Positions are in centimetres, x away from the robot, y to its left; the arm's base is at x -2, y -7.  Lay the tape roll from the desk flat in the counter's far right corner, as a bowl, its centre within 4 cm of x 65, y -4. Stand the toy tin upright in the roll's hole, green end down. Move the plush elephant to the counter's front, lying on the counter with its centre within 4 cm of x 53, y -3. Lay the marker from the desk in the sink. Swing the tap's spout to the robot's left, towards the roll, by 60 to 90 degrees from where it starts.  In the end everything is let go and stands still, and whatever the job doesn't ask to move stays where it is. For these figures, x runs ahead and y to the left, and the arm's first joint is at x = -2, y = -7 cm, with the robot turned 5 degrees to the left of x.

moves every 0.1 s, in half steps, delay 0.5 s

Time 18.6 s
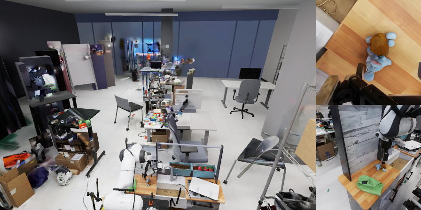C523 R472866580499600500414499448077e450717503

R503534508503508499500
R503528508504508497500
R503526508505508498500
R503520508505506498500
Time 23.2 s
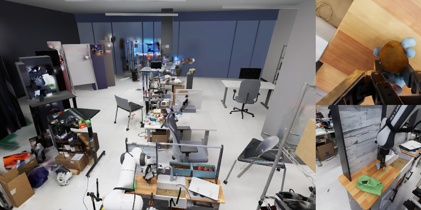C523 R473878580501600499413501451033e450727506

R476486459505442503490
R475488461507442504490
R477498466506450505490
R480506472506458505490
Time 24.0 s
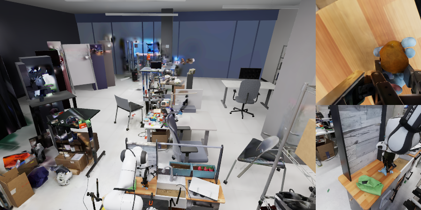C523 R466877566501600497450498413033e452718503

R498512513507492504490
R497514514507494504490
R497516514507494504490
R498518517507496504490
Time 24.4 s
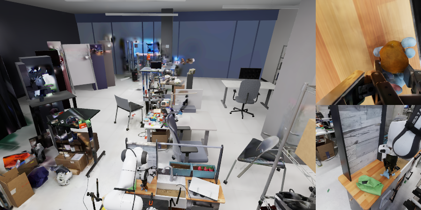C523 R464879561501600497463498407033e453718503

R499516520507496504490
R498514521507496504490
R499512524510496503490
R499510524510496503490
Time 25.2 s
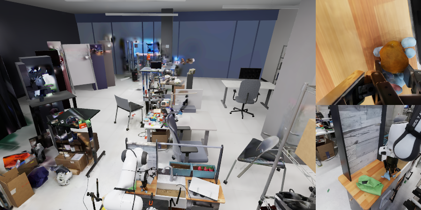C523 R464881560501600496465497406033e453719503

R498506521507496504536
R500506518505496503528
R501506512504496502517
R501504507502498501508
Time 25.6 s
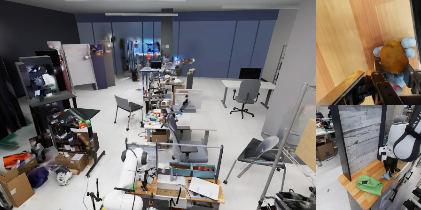C523 R464882560501600497465498406033e453720504

hold
hold
hold
hold
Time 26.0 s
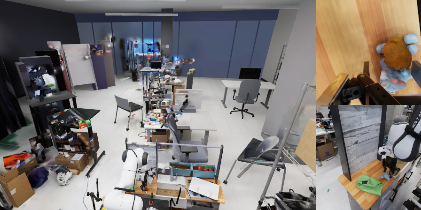C523 R463882562500600499466499406066e454721504

hold
hold
hold
hold
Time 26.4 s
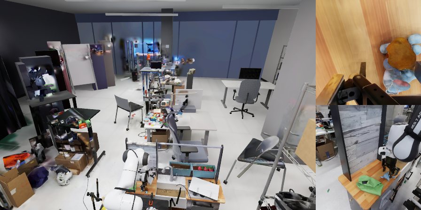C523 R463883563500600500467500406070e455722504

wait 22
R498450499
R498402499
R487360491500504500500
R474336480500508500500
R444340459497518501492
R419354442497526501492
R402370432497534501487
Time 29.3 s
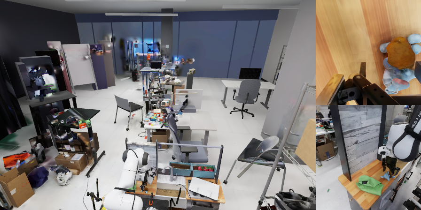C523 R464881563500600500467500406070e455719503

R394380426497536501493
R394386426499538502489
R396388426500540500495
R411404432500536500492
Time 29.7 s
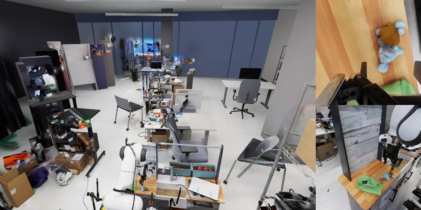C523 R460860563500600501462501407064e451703495

R422418437500532500500
R432432444501528503500
R453450459501522503500
R455458460502522501500
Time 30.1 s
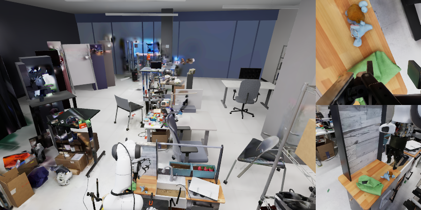C523 R443843554500600500447500415051e442688483

R450462457502522501500
R439462452500524500500
R450466462500518500500
R449468459502518501500
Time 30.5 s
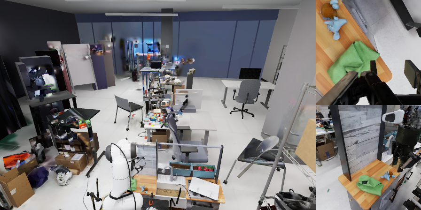C523 R430832544501600500435500424045e437679470

R448470457502518501500
R441474448503520499500
R449476459503516499500
R445478457503516499500
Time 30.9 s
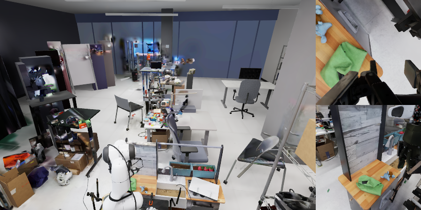C523 R422828536500600499427500432045e435675463

R443478457504516500500
R439478452504518500500
R447480463504514500500
R452480470504512500500
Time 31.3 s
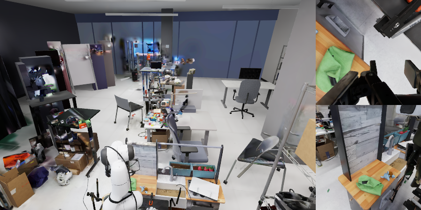C523 R414825528500600499420499439045e434672456

R460482478504512500500
R462484481504512502500
R465484485504510502500
R469484491504508502500
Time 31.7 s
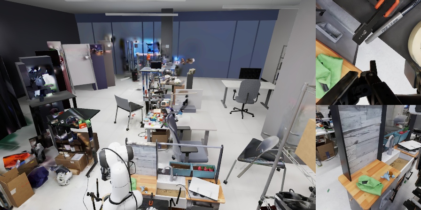C523 R406824519501600498415500447045e434670451

R470486497504506502500
R473486500504506502500
R475486501504504502500
R475486501504504502500
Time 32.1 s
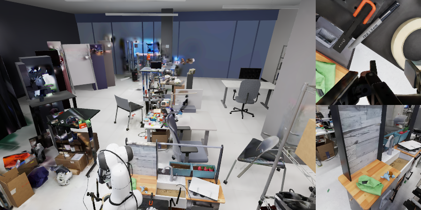C523 R401823512501600498412500452045e434669447

R475486501504504502500
R479488503504504502500
R481488506
R486488511
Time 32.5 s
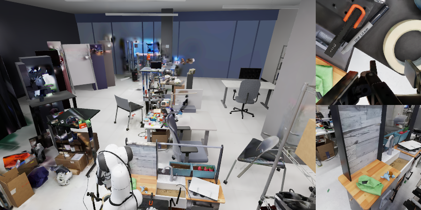C523 R398822509501600498411500455045e434669445

R486488515
R486488515
R486490515
R488490514
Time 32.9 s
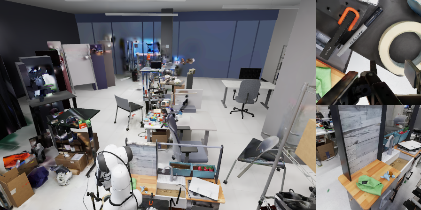C523 R396822507501600498410500456045e433669444

R491494513
R495496511
R498500508
R500502504
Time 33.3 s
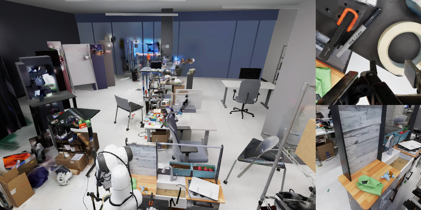C523 R396822507501600499410500457045e434669444

R502504501
R502504501
R502504501
R500504500
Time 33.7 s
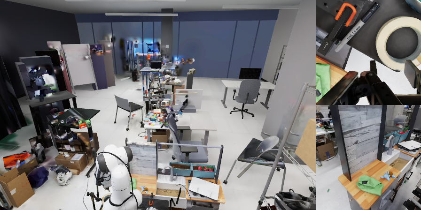C523 R394820509500600500410500457045e434668443

R500504500
R500504500
hold
hold
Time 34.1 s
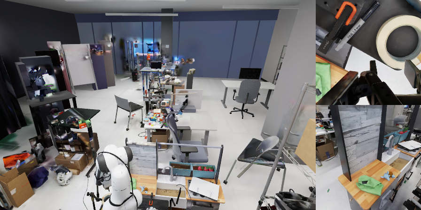C523 R394820509500600501410500457045e434668443

hold
hold
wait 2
R501530498500494500500
R504560497500486500500
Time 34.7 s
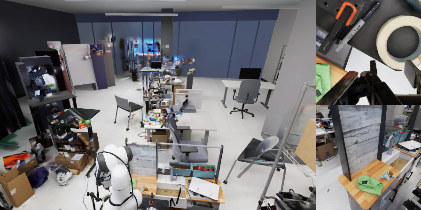C523 R394821509500600500410500457045e433669444

R503582499502482501500
R504592500502484501500
R504588500500488500500
R503576504500492500500
R502556510503492499500
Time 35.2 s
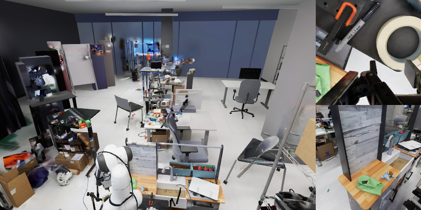C523 R394822509500600500410500456045e433669446

R501544512504494500500
R502536510
R499530506
R496526505
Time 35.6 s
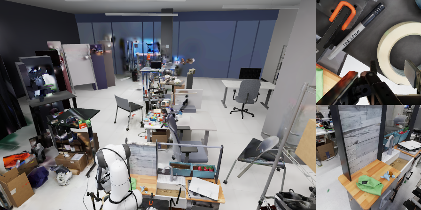C523 R395833507500600499413499452045e428673456

R496518503
R496516503
R498516504
R498514504
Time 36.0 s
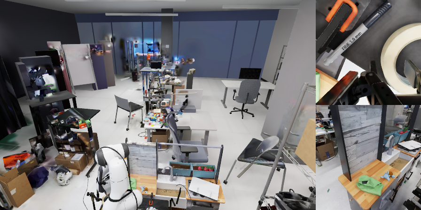C523 R395840508500600499413499450045e424677463

R498512504
R498510504
R497508501
R497506501
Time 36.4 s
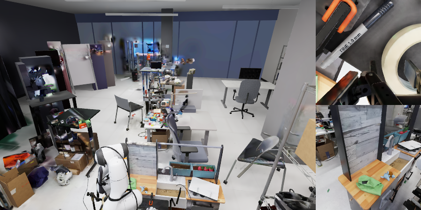C523 R395843508500600499414499450045e423679466

R497504501
hold
R499502502503500499460
R499500502503500499460
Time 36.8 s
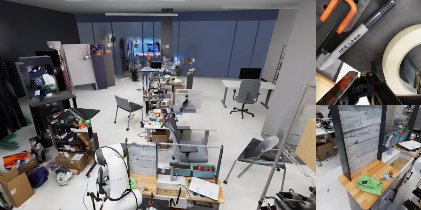C523 R395845508500600499414499450045e422680468

R499500502503500499460
R499500502502500501469
R500500500502500501478
R501500498500500500478
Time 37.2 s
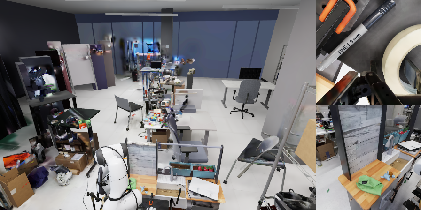C523 R395845508500600499414499449043e421680468

R501500498500500500478
hold
hold
hold
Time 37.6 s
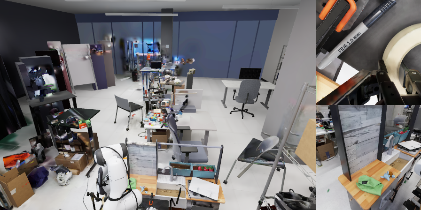C523 R395845509500600500414500449022e421681468

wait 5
R505496498
R511490501
R529486505
R546482511
R552440512
R547400512
R551374523500508500490
R557358533500520500490
R569388541500530500490
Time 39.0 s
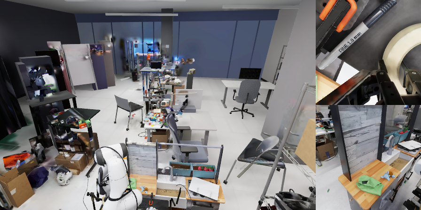C523 R396845509500600500414500450022e422680468

R576426544499536502490
R566460534499532502490
R566484537497536501490
R566492543496540500490
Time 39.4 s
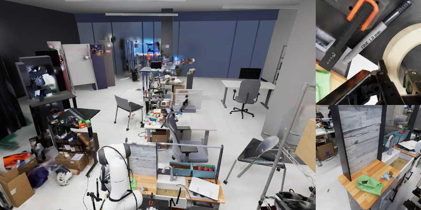C523 R402837513500600500412501453022e428676462

R554494544496534500490
R556496554495536502490
R559498560495540502490
R551500554495536502490
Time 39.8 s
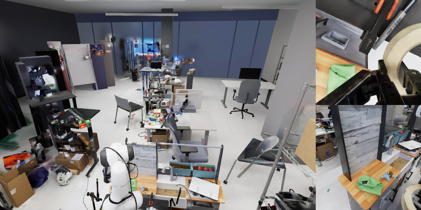C523 R413827520500600502405501469022e435671453

R557502557495538502490
R559506560495540502490
R552506552495536502490
R555510556495538502490
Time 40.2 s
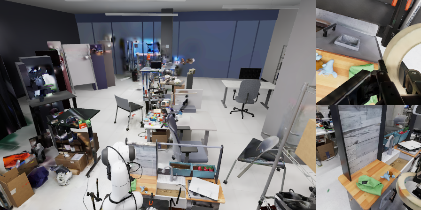C523 R422826526501600502401501486022e437672455

R558514560495540502490
R550514553496536503490
R554520558496536503490
R558526560496538505490
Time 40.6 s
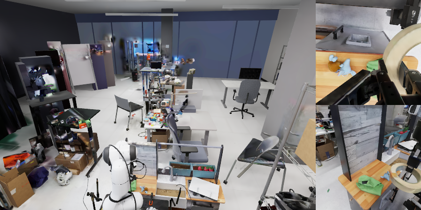C523 R431827534501600502400501506021e438673460

R550524556496536505490
R553530560496536505490
R555536560494538504490
R550536558494536504490
